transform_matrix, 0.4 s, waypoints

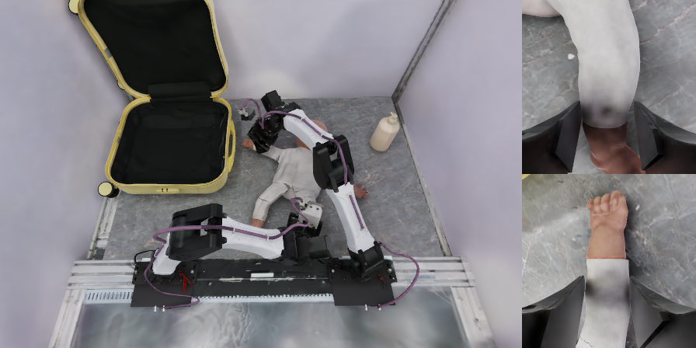R 472 4 31, 15 55 -82, 90 -42 -12, 47. L 130 -136 30, 75 -28 -60, -34 -94 2, 51. Camera -181 -8 937, 50 1 -86, 0 -100 -1
right matrix: 0.410 0.900 0.149 0.472 0.721 -0.420 0.551 0.004 0.559 -0.119 -0.821 0.031; gripper: 0.047
left matrix: 0.572 -0.336 0.748 0.130 -0.184 -0.942 -0.282 -0.136 0.799 0.024 -0.601 0.030; gripper: 0.051

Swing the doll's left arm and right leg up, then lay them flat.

right matrix: 0.420 0.897 0.139 0.459 0.719 -0.422 0.552 -0.005 0.554 -0.132 -0.822 0.064; gripper: 0.087
left matrix: 0.584 -0.344 0.735 0.130 -0.223 -0.939 -0.263 -0.127 0.780 -0.010 -0.625 0.064; gripper: 0.082
